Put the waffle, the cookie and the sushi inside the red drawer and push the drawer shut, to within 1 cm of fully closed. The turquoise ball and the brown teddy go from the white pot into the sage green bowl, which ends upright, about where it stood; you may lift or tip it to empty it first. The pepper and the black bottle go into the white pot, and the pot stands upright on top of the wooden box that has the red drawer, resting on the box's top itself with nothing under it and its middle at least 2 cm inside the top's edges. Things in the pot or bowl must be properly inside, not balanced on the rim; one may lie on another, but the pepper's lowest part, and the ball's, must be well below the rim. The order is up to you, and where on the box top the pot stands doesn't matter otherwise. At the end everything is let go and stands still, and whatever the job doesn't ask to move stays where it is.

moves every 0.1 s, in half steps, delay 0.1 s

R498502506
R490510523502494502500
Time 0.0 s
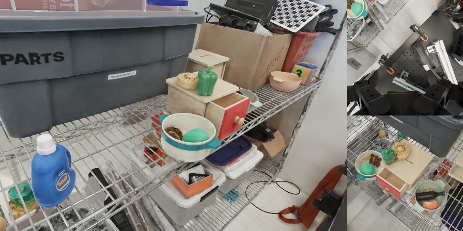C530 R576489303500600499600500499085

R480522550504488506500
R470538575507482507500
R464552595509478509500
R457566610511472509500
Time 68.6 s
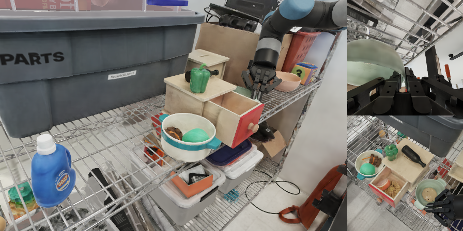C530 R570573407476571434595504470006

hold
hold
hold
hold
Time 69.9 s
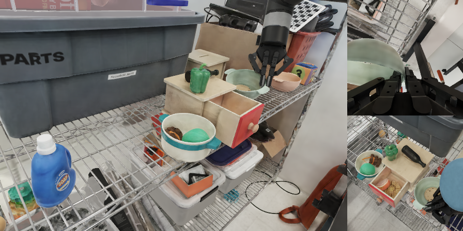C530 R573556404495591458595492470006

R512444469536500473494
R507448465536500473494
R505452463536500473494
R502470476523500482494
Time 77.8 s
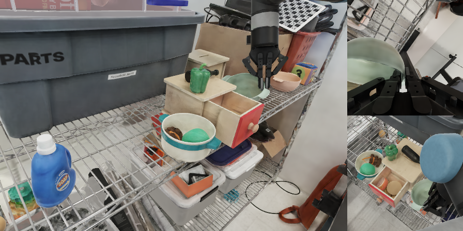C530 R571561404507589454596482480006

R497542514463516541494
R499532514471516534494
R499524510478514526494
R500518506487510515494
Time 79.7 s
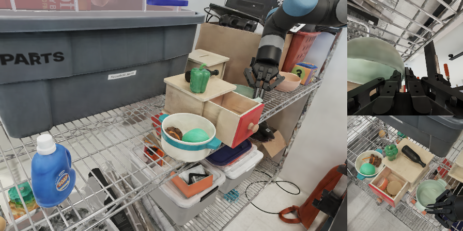C530 R571571407476572435595504470006

R500504500
R500502500500500500520
R500500500500500500520
R500500500500500500520
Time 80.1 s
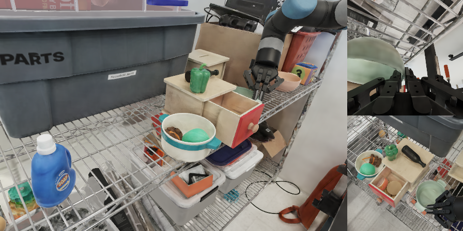C530 R571572407476572435595504470011

R500500498500500500509
hold
hold
R500496502
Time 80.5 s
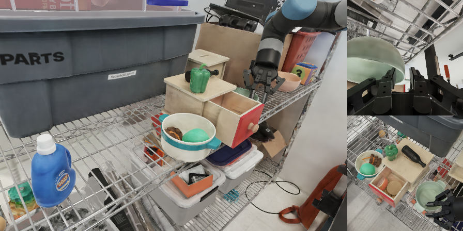C530 R571573407476572434595504470026

R500496502
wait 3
R500484504
R503472508
R506444505506494502500
R512426499514488503500
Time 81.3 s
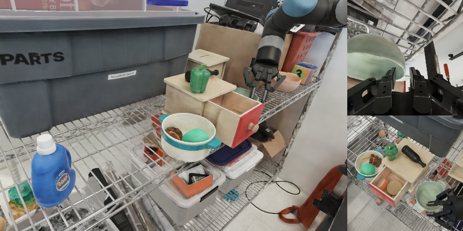C530 R571569408476572435595504470026

R517406466527480506500
R521402438533476507500
R523398418537472509500
R522398420537472507500
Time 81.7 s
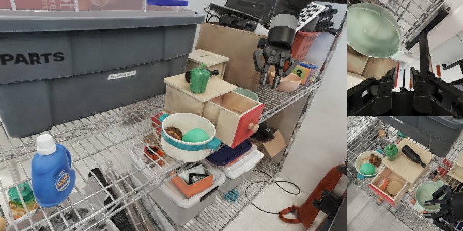C530 R574554401480580444598512483026

R521400418537472507500
R521400416537472507500
R523400416537472507500
R523400418537472507500
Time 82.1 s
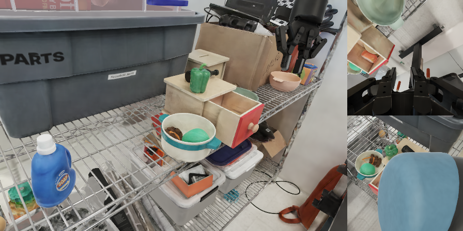C530 R578537386485591460598518504026

R516436449522482504500
R508472477510492503500
hold
hold
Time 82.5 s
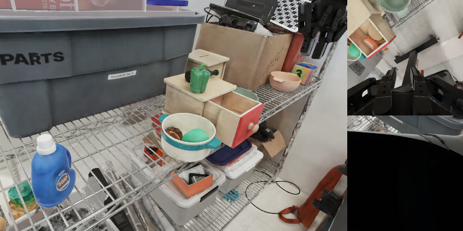C530 R581526378485595471597520516026

hold
R500504498
R496512500504498500500
R490526503508494503500
R482540503514490505500
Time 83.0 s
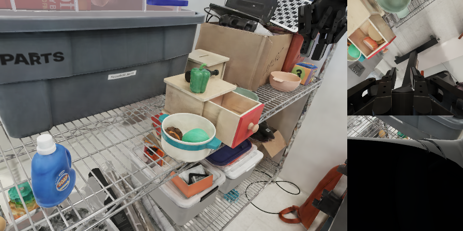C530 R580528378485595472597520517026

R476550504519486507500
R470556502523484506500
R468560499525480508500
R463562493527478508500
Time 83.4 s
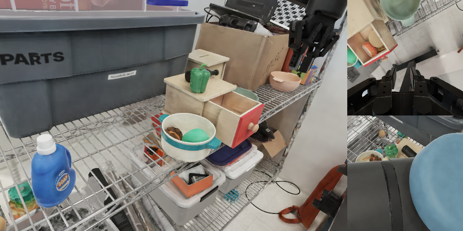C530 R577537379484597482594521527026

R463562489529476508500
R461560483531476508500
R462556477533476507500
R462548471533476507500
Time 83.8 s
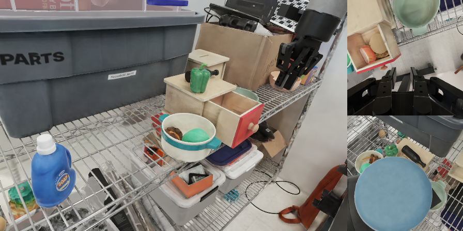C530 R570548377481598498588519544026

R463540465533476507500
R463534461531476506500
R466528457531476506500
R470520456528478504500
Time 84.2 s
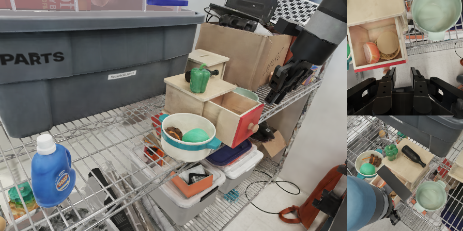C530 R564556372476596514580511559026

R474514456526480504500
R477508460522482502500
R481504465518486503500
R488500473512490503500
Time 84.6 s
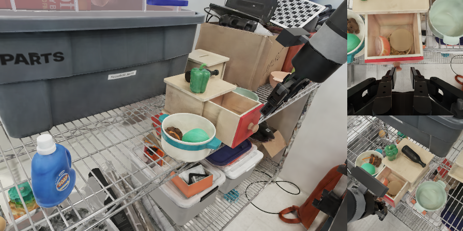C530 R560558364472592526572503570026

R493500483508494501500
R495500490
R496500496
hold
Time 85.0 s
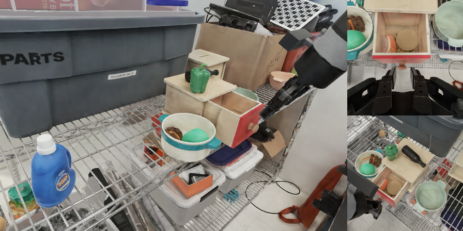C530 R559558362470591529569500572026

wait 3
R496508502
R492514505
R490518505
R490518505
R492516505
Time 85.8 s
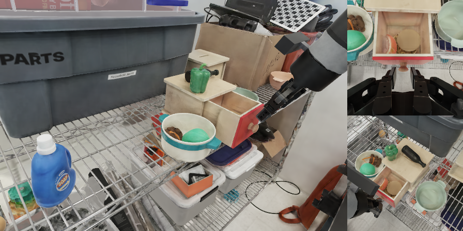C530 R557560362470591529569500572026

R493516507
R493514507
R495510506
R495506506
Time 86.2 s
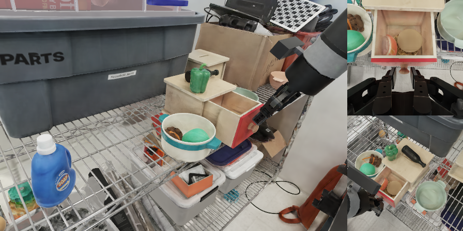C530 R556563363470591529569500572026

R493502509
R491502509
R493502509
R495504506
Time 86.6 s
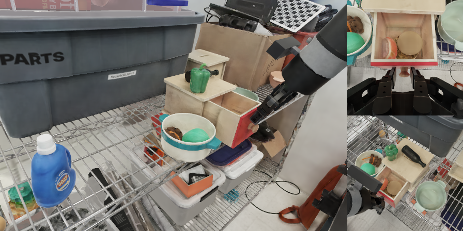C530 R555563364470591529569500572026

R495504506
R495502506
R495502506
R496502504
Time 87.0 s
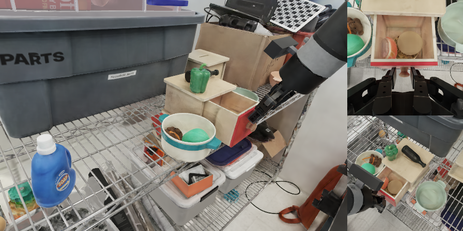C530 R554563365470591529569500572026

R496504504
R496502504
R495502506
R495502506
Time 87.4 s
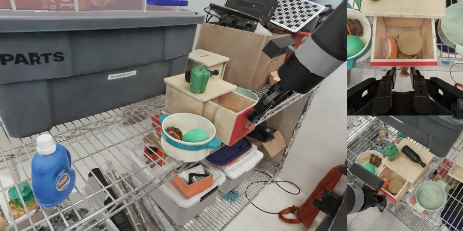C530 R554563365470591529569500572026

R495502506
R494504504
R496504504
R496504504
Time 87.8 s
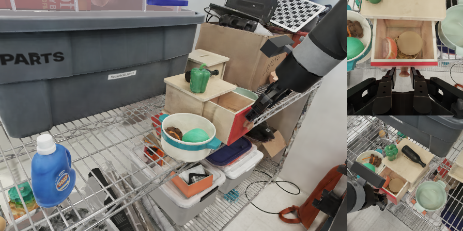C530 R553563366470591529569500572026

R498502504
hold
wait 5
R493500509
R483500515
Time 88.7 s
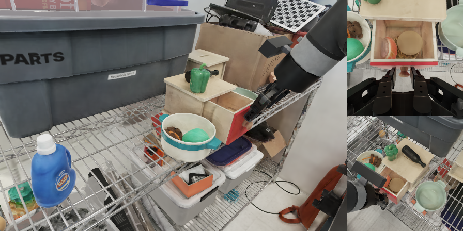C530 R552563367470591529569500572026

R478500520
R478500520
R478500520
R478500522
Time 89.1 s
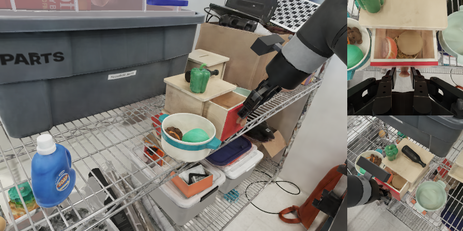C530 R549563370470591529569500572026

R478500520
R480500520
R478500520
R478500522
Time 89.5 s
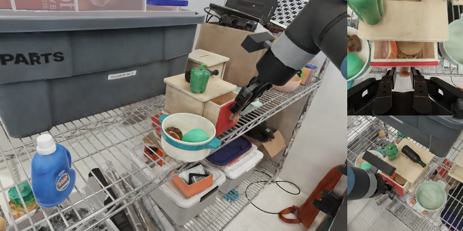C530 R545563374470591529569500572026

R478500522
R478500520
R478502520
R478502520
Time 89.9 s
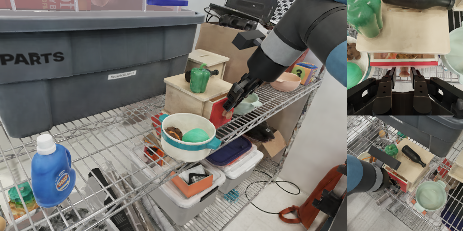C530 R541563378470591529569500572026

R478502520
R478500520
R485500513
R494500504
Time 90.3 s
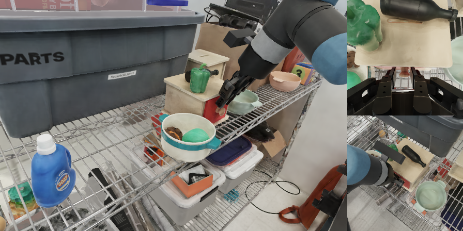C530 R537563381470591529569500572026

R506494496
R509486491
R516468479496502496540
R519454468494504495540
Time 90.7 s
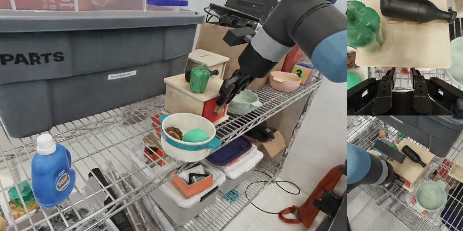C530 R538562381470591529569500572027

R516440449485506483539
R507436437478508474526
R498432430473510466513
R498432432473512466500
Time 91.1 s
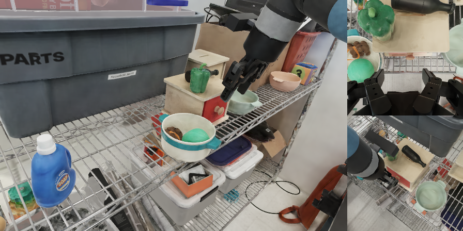C530 R540553372482597519572499569066

R498452456484508479500
R499474482493504493500
R498492500
R500494502
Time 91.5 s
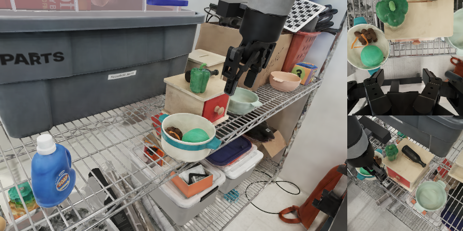C530 R540546364495599510575497566066

R500494500
R500494500
hold
hold
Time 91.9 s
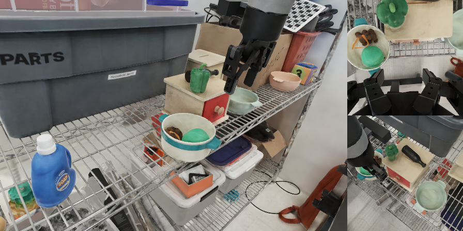C530 R539546365494599510575497566066

R494502500498500498500
R478510500491502493500
R456520498483506487500
R435528491476508480500
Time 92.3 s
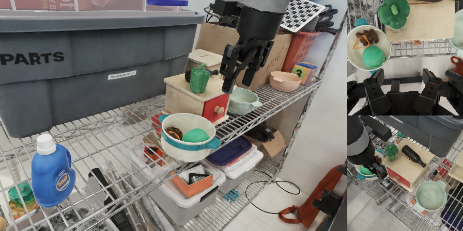C530 R537546365497600508575497566066

R420534484472510474500
R416534477471510470500
R419532470473510468500
R429528466479508470500
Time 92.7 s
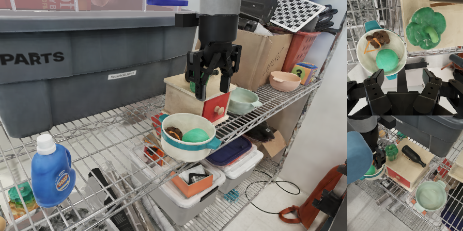C530 R524551362512599491579496561066

R443522468484504473500
R464516477491502483500
R483510489495500490500
R496508496
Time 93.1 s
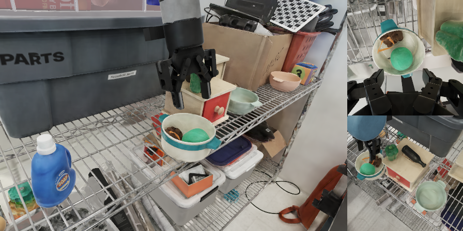C530 R515553357526595482579490560066

R500508500
R500506498
R500506498
R500506498
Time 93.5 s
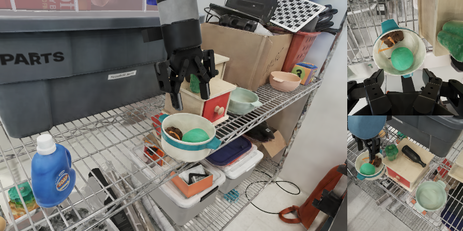C530 R514554357527595481579489560066

hold
hold
hold
hold
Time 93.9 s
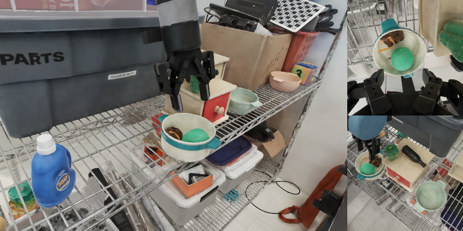C530 R514554356527594481579489560066

R500512500
R502524500500502500500
R502534498
R504534496
R504534496498502500500
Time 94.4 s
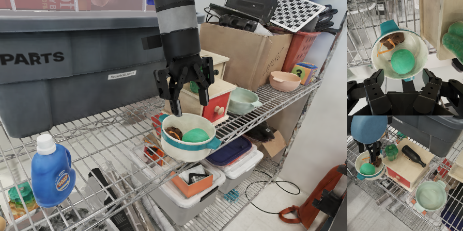C530 R514558357527595481580489559066

R504536496
R504530498
R506528496
R509528493
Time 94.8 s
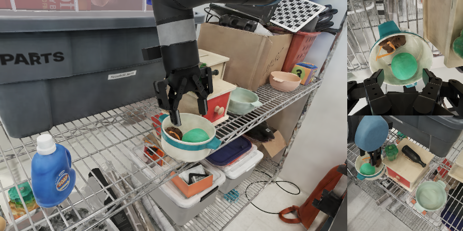C530 R515564356527594481580490559066

R511534491
R511536493
R511534493
R513534493
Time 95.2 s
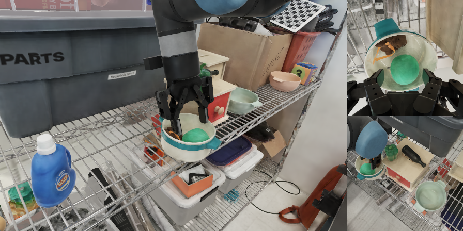C530 R516569355526594481580490559066

R510522495
R510520495
R508518497
R508516497500502500475
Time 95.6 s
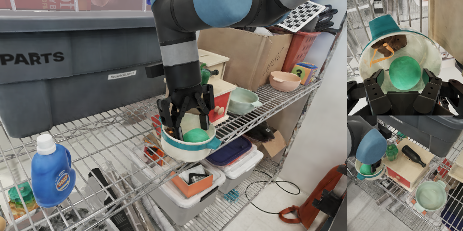C530 R517573354526594481580490559066

R504508500500502500475
R504502500500502500476
R504502500500500500492
R504502500500500500494
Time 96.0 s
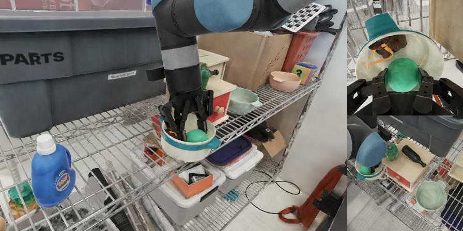C530 R517574354526594481581489558047

R502500500500500500494
R502498500500500500494
hold
hold
hold
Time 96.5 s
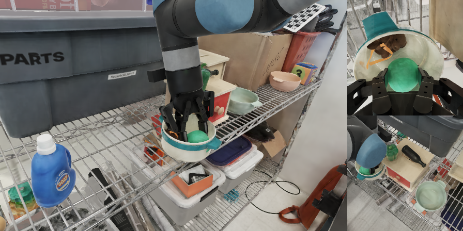C530 R518575354527594480581489558047

hold
R496484502
R494472504
R491442507
R487420509
R500402520513502509490
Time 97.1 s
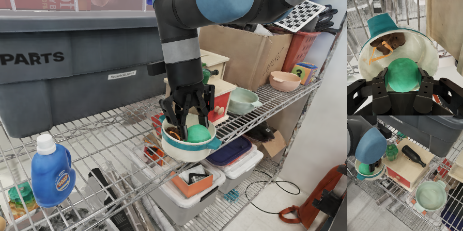C530 R517569354527594480581489558047

R514400527524502518490
R549406538521502516490
R570412544509500509490
R586422549
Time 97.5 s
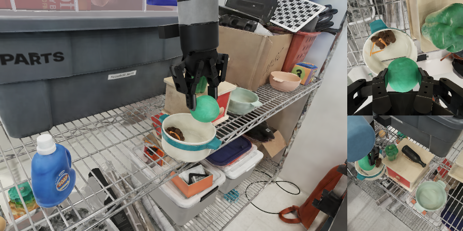C530 R522552359519598490582490556047

R588422547
R588424545
R588424545
R588424547
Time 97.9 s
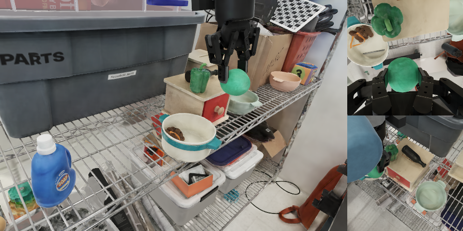C530 R540537369518598489582491556047

R588422549
R557446532
R523472514
R498494502
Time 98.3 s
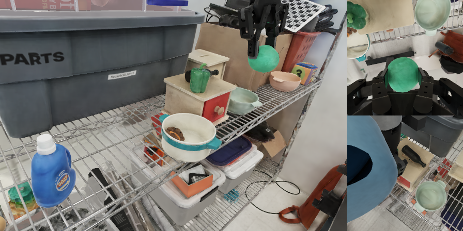C530 R551528375518598489582491556047

R498496502
R498496502
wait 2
R502514524
R511556581
R528612648
R547658687
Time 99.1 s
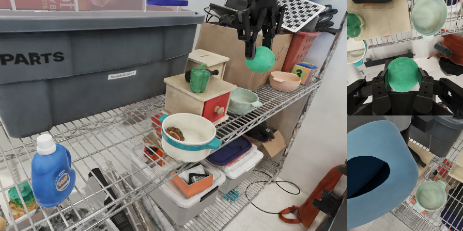C530 R552533383518598490582491556047

R556668674
R548632621
R527572556
R509526513
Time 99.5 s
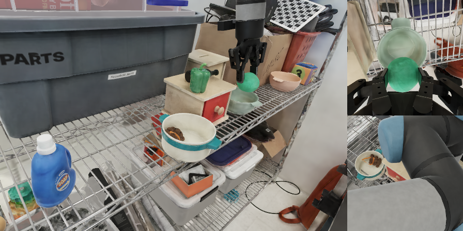C530 R560557410518598490582491556047

R502510500
R502508500
R502508500
R502508500
R502506500
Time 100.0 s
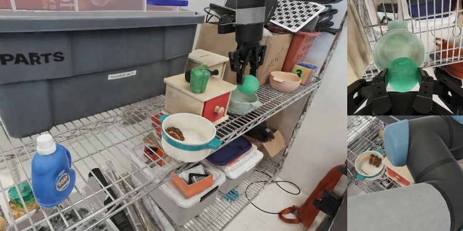C530 R560559411518598490582491556047

hold
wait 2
R502506502
R502512506
R502524504
